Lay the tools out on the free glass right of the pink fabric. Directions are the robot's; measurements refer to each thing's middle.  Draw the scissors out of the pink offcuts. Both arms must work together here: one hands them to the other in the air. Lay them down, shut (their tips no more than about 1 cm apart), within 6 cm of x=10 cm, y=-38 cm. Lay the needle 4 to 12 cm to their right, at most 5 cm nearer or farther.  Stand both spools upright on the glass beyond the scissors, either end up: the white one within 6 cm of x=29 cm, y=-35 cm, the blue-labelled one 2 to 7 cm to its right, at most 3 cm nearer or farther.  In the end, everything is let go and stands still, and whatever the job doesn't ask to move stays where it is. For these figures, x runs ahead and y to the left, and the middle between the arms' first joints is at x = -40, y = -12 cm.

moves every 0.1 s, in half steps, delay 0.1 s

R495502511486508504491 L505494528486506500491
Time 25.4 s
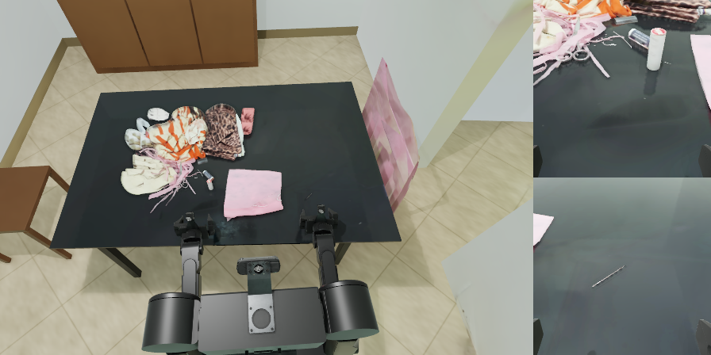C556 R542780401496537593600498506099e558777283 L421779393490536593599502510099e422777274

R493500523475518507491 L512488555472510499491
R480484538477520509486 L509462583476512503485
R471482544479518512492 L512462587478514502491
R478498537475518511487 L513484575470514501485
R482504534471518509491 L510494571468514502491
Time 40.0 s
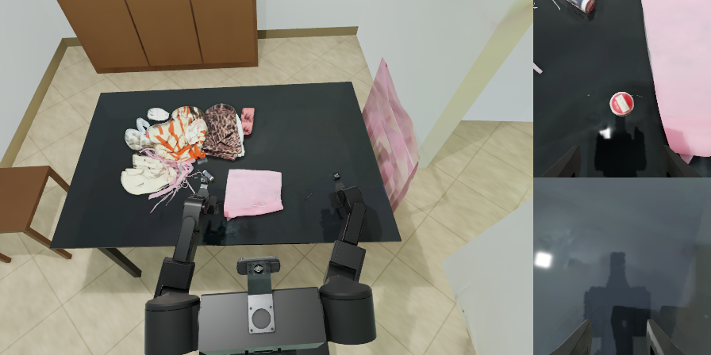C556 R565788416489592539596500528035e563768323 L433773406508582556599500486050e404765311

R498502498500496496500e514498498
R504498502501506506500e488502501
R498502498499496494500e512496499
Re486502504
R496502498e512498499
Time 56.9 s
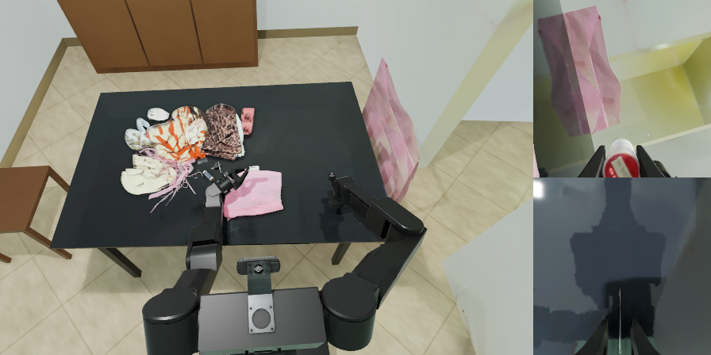C556 R566796412502600499596499527014e599711351 L472765443577484561501403474019e431756338

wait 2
R490476503501500506500
R485450506501502510500
R470442518504506520500
R468446524507512525500
R464462522507514529500
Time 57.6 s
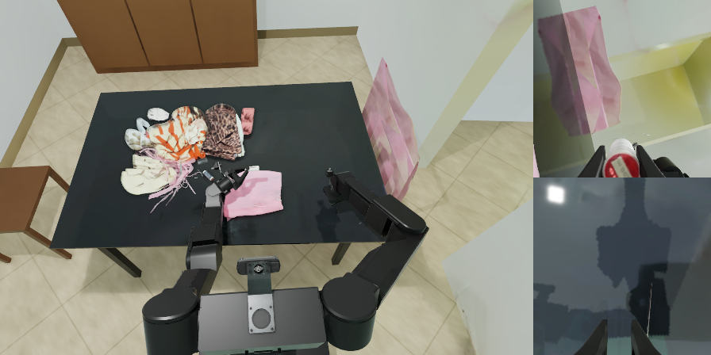C556 R560788414491600500596509525015e599710351 L472765443577484561501403474019e431756338

R452470524508514535500
R450474524508514537500
R450486520504514536500
R450490520504514536500
R446486524506514536500
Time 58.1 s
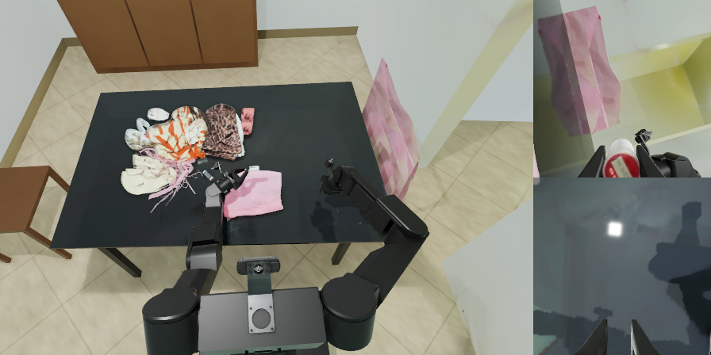C556 R547779420461592510591537515015e600711349 L472765443577484561501403474019e431756338

R442488523504514538500
R444488522502514538500
R448490524502516536500
R447492526504516536500e477554495
R442494521504516538500e473560491
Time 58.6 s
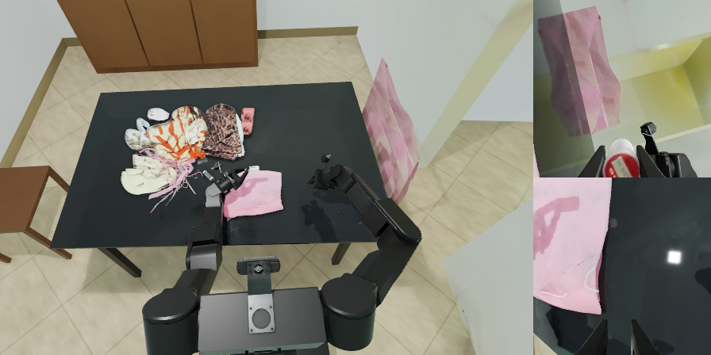C556 R533772427435573521576565509015e598718349 L472765443577484561501403474019e431756338

R438500517503516540500
R441504513502514536509
R441506515502516536509
R439510509500514538511
R438514507500514538506
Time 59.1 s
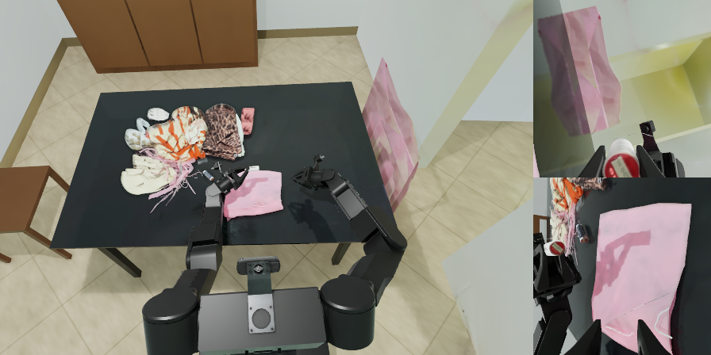C556 R516767431418546533551586507024e591731347 L472765443577484561501403474019e431756338

R439514511500516538509e442578482
R439512511500516538506e433582479
R462516506499510524500
R470520503498508518506
R475512511500512520506
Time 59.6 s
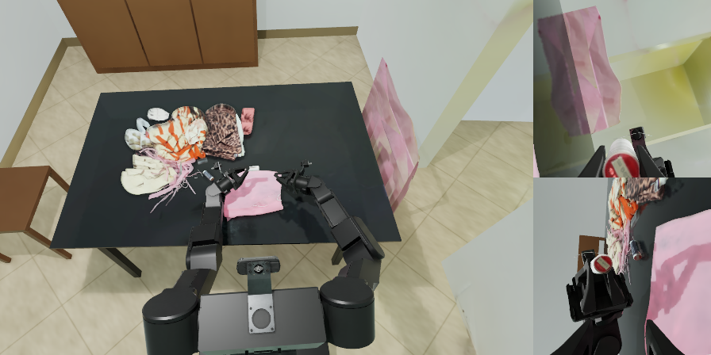C556 R501766432411520541525597507034e580745345 L472765443577484561501403474019e431756338

R477518511496512521500
R472524497494506515500e456540485
R480522500495506513506e460538482
R489516505498508514506
R484522504497506510500
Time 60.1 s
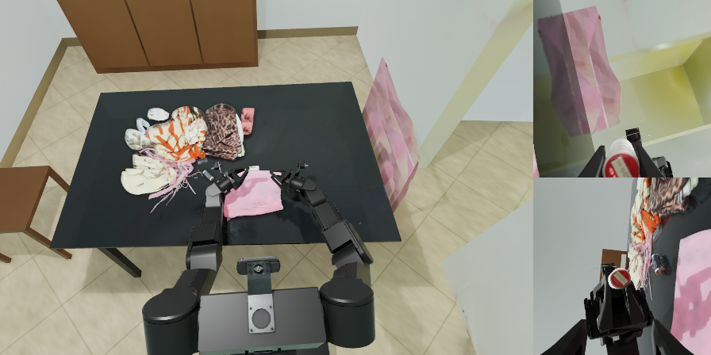C556 R495764435412505547511599509043e572751343 L472765443577484561501403474019e431756338

R484522500497506508500
R488522501495506509500
R490524499495504509500
R488522501495504511500e466524488
R490522501495504509500e468524485
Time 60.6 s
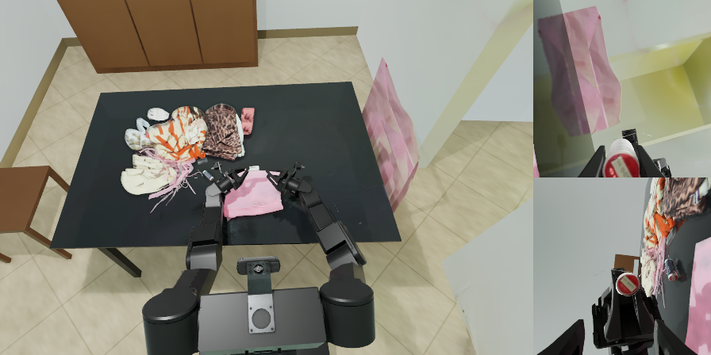C556 R491764435413498549503599511045e567753343 L472765443577484561501403474019e431756338

R494524499494504505500
R502526496494502501500
R508524499
R506524497
R506524497
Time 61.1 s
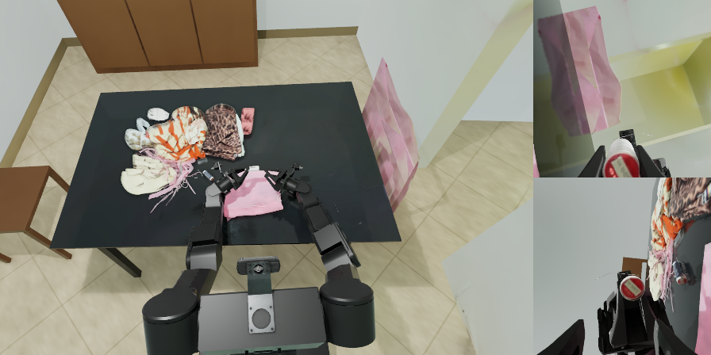C556 R490764436414495550500600510045e564756342 L472765443577484561501403474019e431756338

R504520498
R500510498
hold
hold
hold
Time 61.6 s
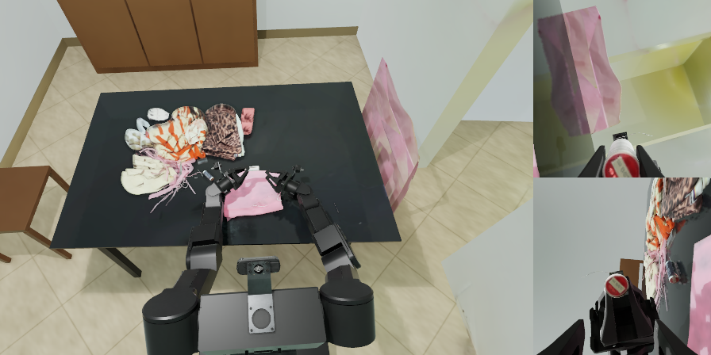C556 R491766435414496551500600508045e563756341 L472765443577484561501403474019e431756338

hold
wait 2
R483496510
R466494520
R457494525
R463484530
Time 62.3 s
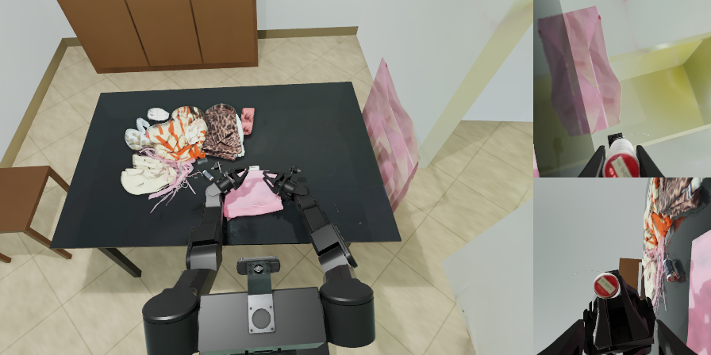C556 R487768436414496551500600507045e560756342 L472765443577484561501403474019e431756338

R473488525
R486500516
R487502512
R487498512
R483492514
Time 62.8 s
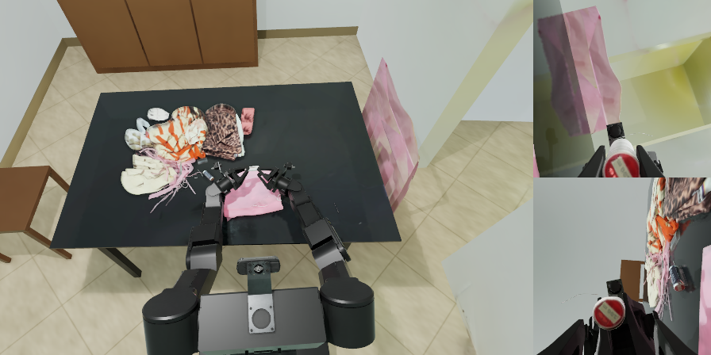C556 R482767440414496551499600507045e555754346 L472765443577484561501403474019e431756338

R481490512
R483492514
R485494514
R489494511
R493494507
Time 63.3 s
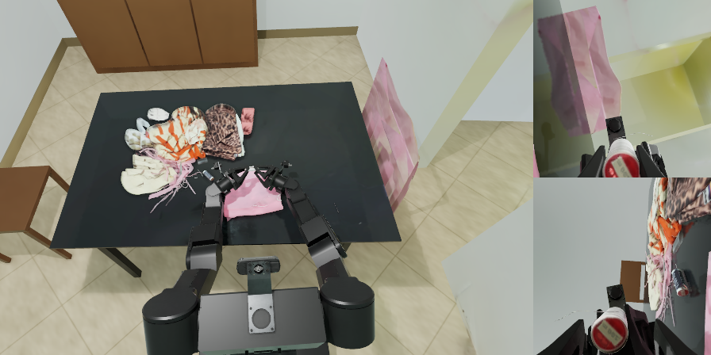C556 R478766442414496551499600507045e552753349 L472765443577484561501403474019e431756338

R496496504
R498496504
R498496504
R498494504
R498494504
R500494504
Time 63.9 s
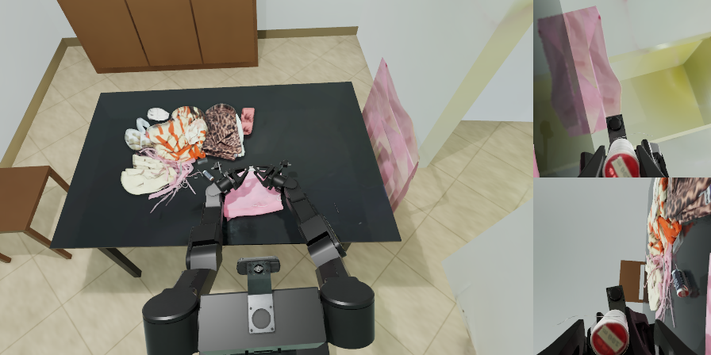C556 R478766442414496551500600507045e552752349 L472765443577484561501403474019e431756338

hold
hold
hold
R502502500500502500494
R502500500500502500494
R500500498500500500488
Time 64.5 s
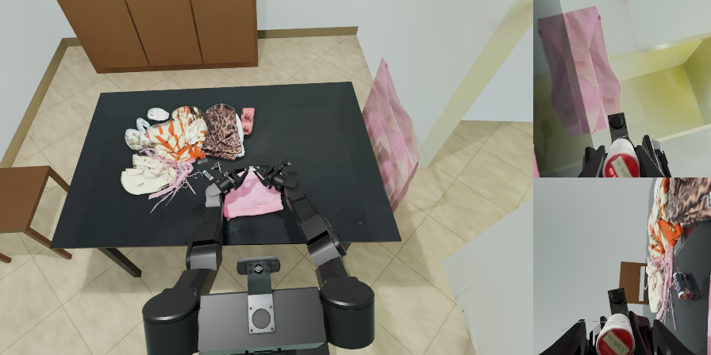C556 R478766443414496551500600507041e552752350 L472765443577484561501403474019e431756338

R500500498502500500488
R502502498502500500488
R500502498500500500488
R500502500500500500488
R500498500500500500489
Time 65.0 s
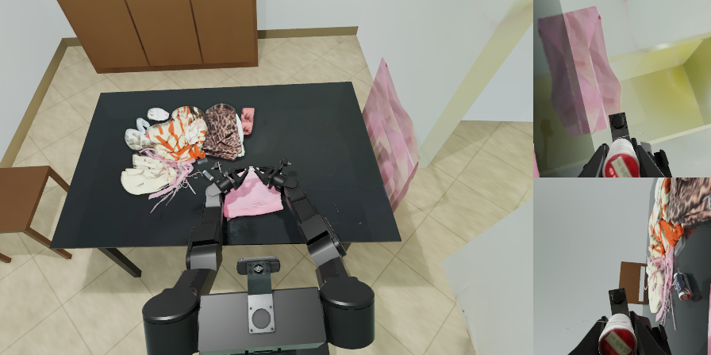C556 R478765443414496551500600508019e552752350 L472765443577484561501403474019e431756338

R500500500500500500489
R500498500500500500494
R500502500500500500494
R500500500500500500494 L500500500500500500526
R500502500500500498504 L500500500500500500526
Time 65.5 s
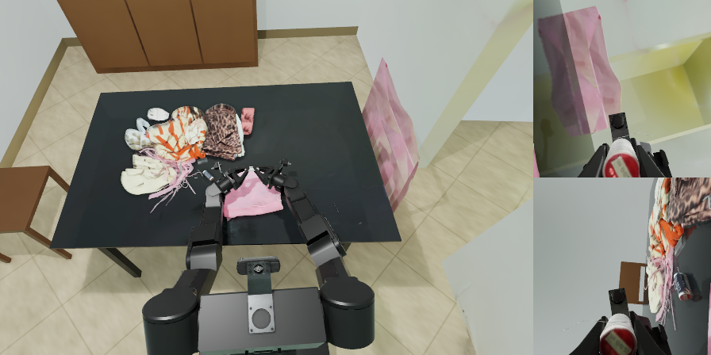C556 R478765443414496551500600508019e552752350 L472765443577484561501403474019e431756338

L500500500500500500518
hold
hold
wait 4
R529502491499500494500 L478506486497496506500
R556506480499500488500 L455510475495492513500
